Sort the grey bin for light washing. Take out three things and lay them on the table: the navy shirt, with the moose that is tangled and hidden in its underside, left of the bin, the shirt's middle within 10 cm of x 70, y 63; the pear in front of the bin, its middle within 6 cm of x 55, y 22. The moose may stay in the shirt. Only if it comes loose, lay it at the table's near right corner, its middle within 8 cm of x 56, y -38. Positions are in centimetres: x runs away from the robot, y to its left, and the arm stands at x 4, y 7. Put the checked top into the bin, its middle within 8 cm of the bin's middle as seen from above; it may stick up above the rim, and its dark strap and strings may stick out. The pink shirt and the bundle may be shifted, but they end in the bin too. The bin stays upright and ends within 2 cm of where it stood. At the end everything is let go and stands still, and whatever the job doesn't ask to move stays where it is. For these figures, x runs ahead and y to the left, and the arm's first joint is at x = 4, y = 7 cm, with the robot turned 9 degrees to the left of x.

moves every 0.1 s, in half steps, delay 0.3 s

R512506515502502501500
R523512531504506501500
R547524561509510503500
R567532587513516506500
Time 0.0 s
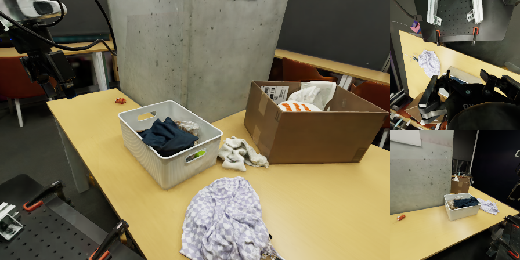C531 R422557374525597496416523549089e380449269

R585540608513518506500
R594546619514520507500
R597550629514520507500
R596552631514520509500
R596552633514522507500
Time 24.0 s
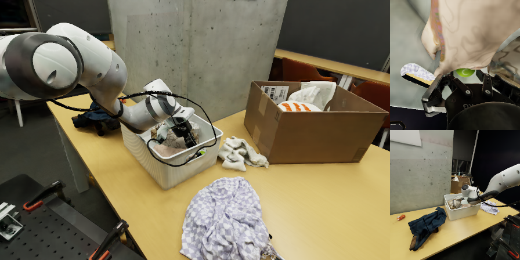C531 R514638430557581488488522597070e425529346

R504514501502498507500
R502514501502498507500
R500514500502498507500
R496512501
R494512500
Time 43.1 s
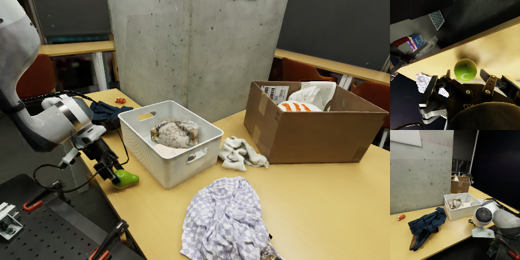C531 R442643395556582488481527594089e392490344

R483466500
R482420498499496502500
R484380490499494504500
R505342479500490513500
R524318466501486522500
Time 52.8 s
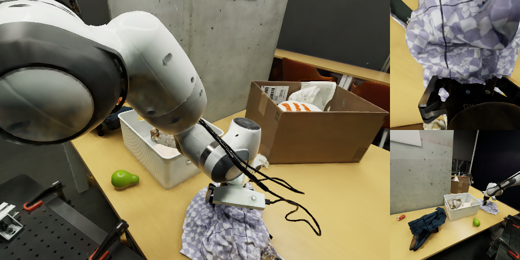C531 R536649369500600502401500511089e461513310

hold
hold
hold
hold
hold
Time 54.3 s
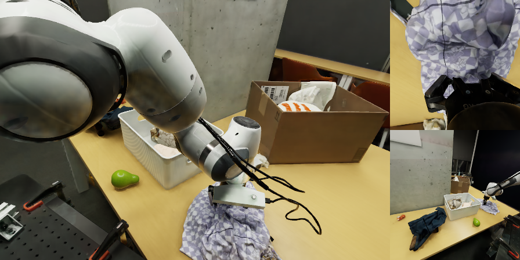C531 R536648369500600502401500511054e461512310

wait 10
R500500500498500495490
R500498500498500489490
R501492498498502476490
R503486499497502465490
R501480498496502452490
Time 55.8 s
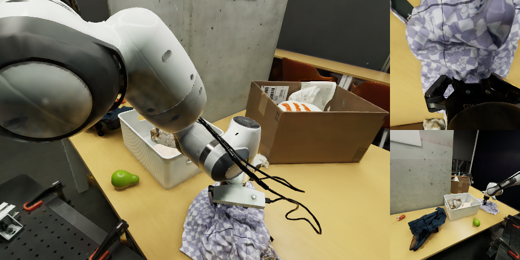C531 R536648369501600501401500510054e460512310

R499476496496502446490
R498474495495504441490
R494474494497504442490
R503464492497502442490
R513456494497502442490
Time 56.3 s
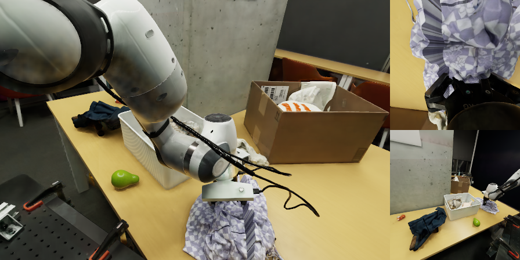C531 R538646369525597498404525509054e452507319

R522430499498500451490
R525408507500500458490
R519374511503498473490
R513346506503500484490
R505328504506500494490
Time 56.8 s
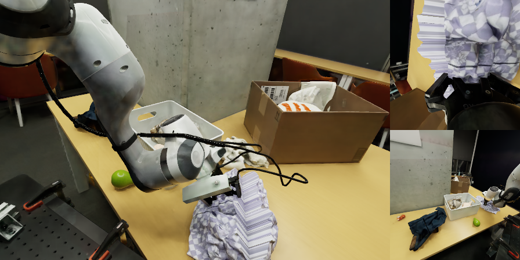C531 R539637367557582493418557508054e431506339

R494312500
R484306497502488505490
R477304498500478506490
R469308504499468508490
R464310507499464508490
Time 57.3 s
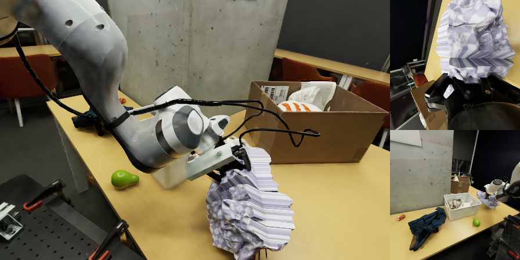C531 R544610369566575495426567509053e421494339

R442332539500458506490
R418352571500454506490
R393398607500456506490
R377438629499458504490
R374466638499462502490
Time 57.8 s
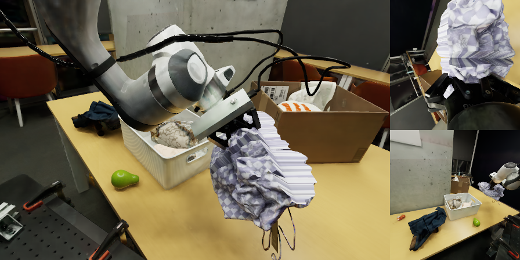C531 R541577371566575506425566494053e417471322

R375484641497464501490
R381488641497466501490
R388486641498466499490
R394478641499466497490
R400474643499466496490
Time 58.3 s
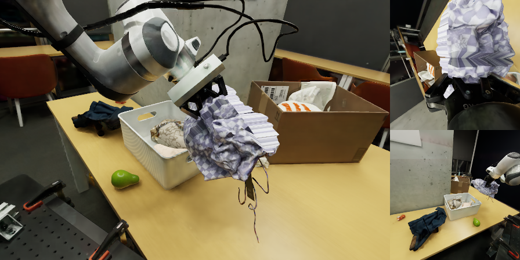C531 R519569395560577523427564476053e411463314

R401474646498466495490
R402478648498466495490
R405486653499468496490
R406494656499470496490
R420508646499480496490
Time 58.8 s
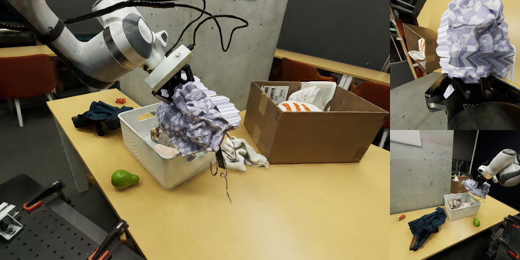C531 R495569420553578535433563461053e407464317

R429518636501490496490
R452520613
R465518596
R485510569
R498502548
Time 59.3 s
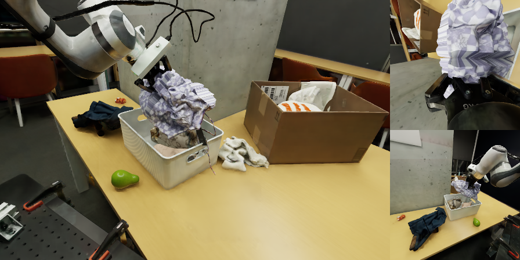C531 R476570442548577541441564450053e404468323

R505496534
R506492525
R504494520
R502498513
R499502508
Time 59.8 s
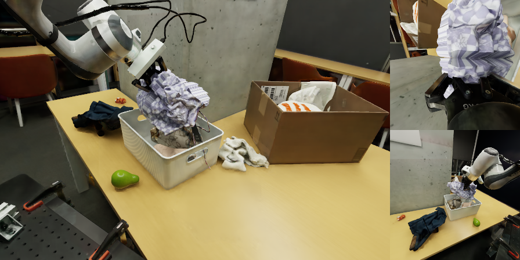C531 R472572450549576542442564451053e403472329

R499502502
hold
hold
hold
hold
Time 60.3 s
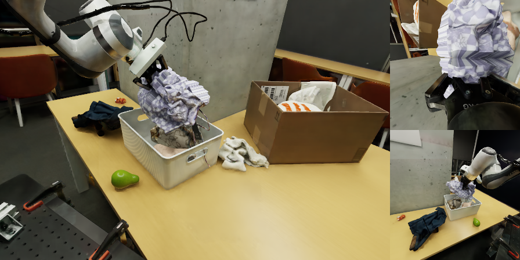C531 R473572453549576542441565452053e403474330

hold
hold
R496498499
R497498497
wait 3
R499514497
R499530497
R499562497
R498592499
R499616502
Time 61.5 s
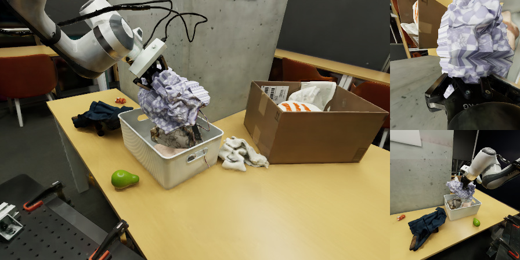C531 R473572452549576542441565452053e403474331

R502628505
R504620508
R504608512
R506582519504496495490
R505564521504496495490
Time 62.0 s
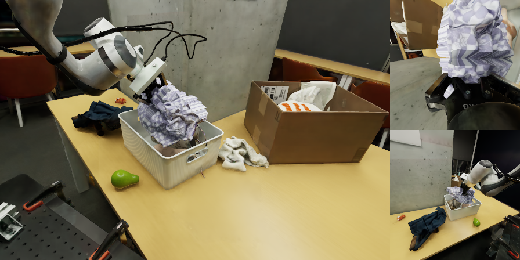C531 R472589450548578541439562451053e403480336

R505550521504496495490
R506546519504498495490
R505544517504498495490
R506546515504498495490
R504534514504496495490
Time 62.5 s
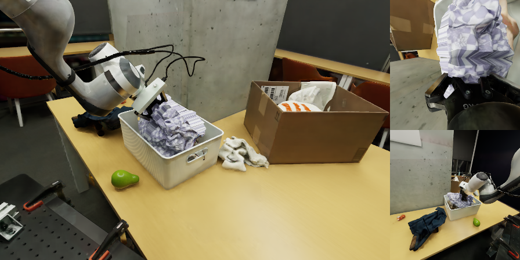C531 R472604450547578540439562451053e403490342

R504522514504496495490
R504510514504496495490
R504504514504498495490
R502502511504498495490
R501504509
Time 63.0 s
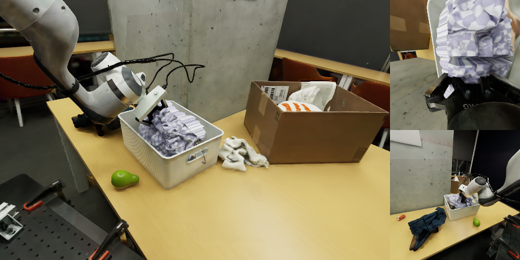C531 R472610450547578541439562451052e402494345

R500504506
R501504503
hold
hold
hold
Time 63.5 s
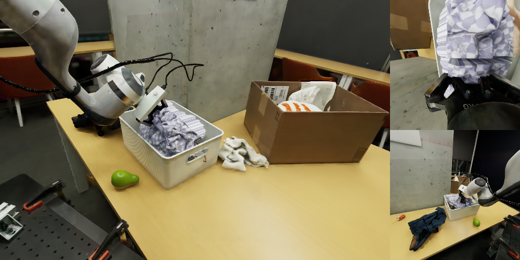C531 R472610452548577542441564452052e401496346

R499498497498500499524
R498498499500500500524
R498498499500500500524
R499498497500500500518
R499500497500500500510
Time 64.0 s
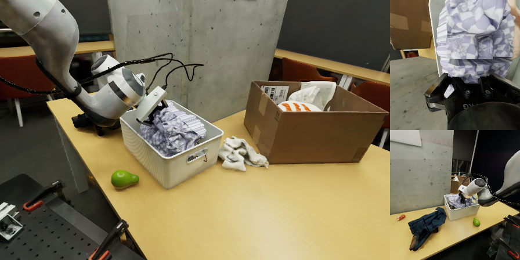C531 R473610452549576543441565452055e401497346

hold
R497502497
R497502497
R497502497
R499502496
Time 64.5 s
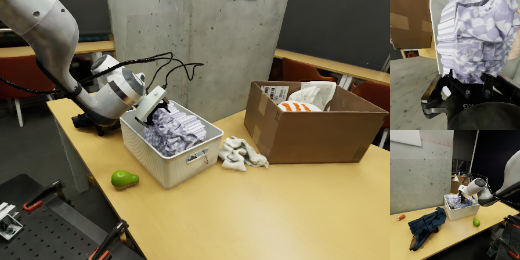C531 R473610452549576543441565452076e401497346

R499502496
R499502496
hold
hold
hold
R494488494
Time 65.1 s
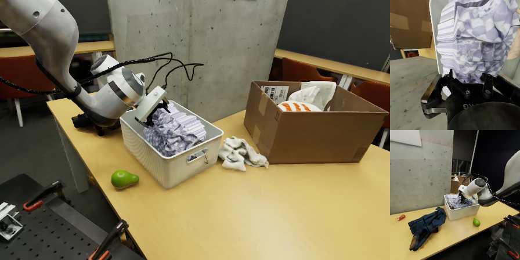C531 R473610452549576543441565452076e401497346

R487478489
R477462481
R469448474
R460424463
R454406455
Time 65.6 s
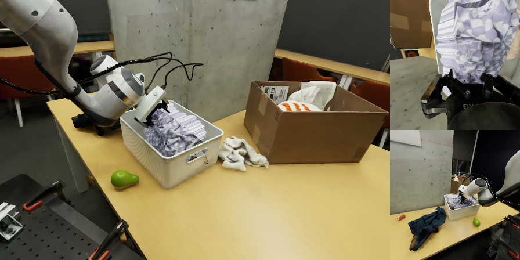C531 R472609452549576543442565452076e399496346

R450390449
R449382444497502503500
R455382442494504504500
R458384443492504504500
R466402450493502502500
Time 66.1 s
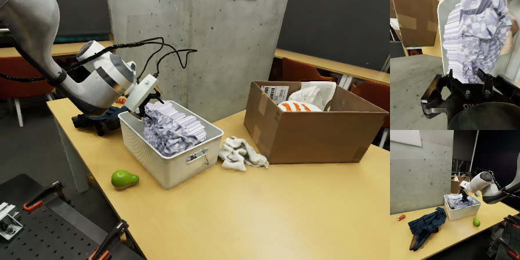C531 R466596449549575545443566452076e394486341

R471422456493500502500
R478452465491498501500
R486476474492498499500
R491488482492498499500
R494494487492498499500
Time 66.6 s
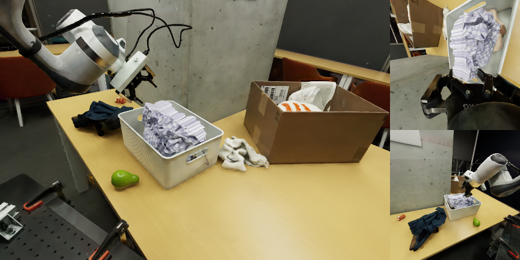C531 R460578444549575544440566454076e392472330

R497494490494498498500
R497492490494498498500
R498490493
R498490495
R499494497
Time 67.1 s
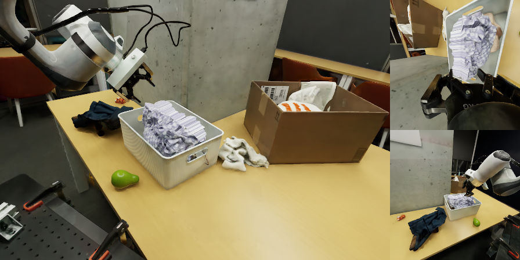C531 R459577442549576543440565453076e392469327

hold
hold
R504504499
R502504501
hold
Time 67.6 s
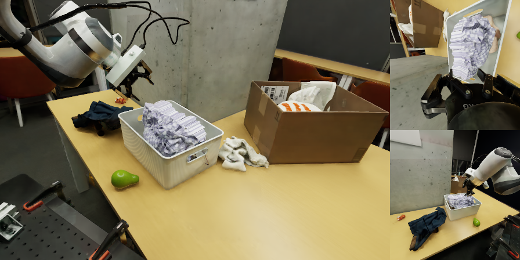C531 R459576441549576542441565451076e392468325

R499502504
R501500504
hold
hold
hold
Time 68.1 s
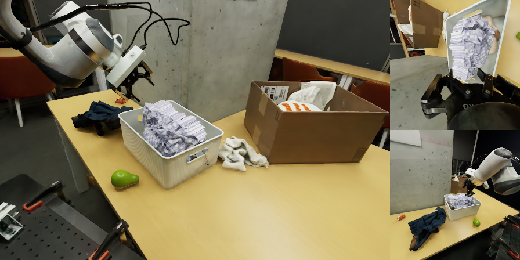C531 R459576440549577542441564451076e393468325

hold
hold
R501500504
R501500504
R501500504
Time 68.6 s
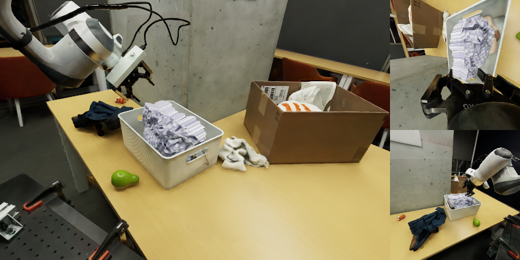C531 R459576440549577542441564451076e393468325

R501500504
hold
hold
hold
hold
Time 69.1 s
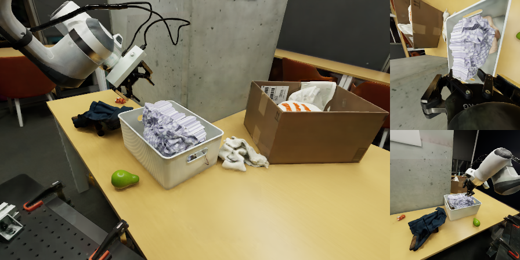C531 R459576440549577542441564451076e393468325

done
